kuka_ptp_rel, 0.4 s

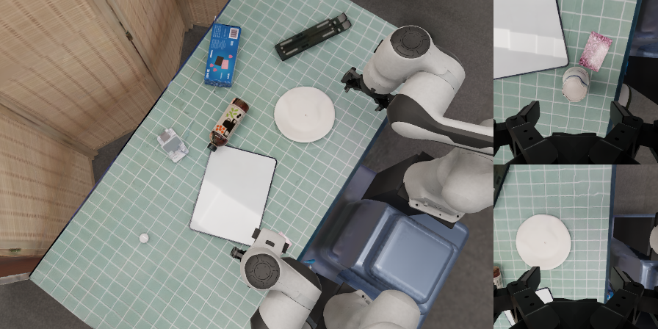R joints 0 -41 -1 -153 -1 113 45, 331 -255 305, 0 0 -100, -100 1 0, 85. L joints 2 -31 -1 -165 0 135 39, 332 258 187, 1 1 -100, -99 -12 -1, 85. Camera 388 215 1371, 10 -14 -99, -84 -55 0

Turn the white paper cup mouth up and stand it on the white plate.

L: PTP_REL {A1 0.63, A2 3.97, A3 -0.11, A4 -0.81, A5 0.13, A6 4.49, A7 -1.63}
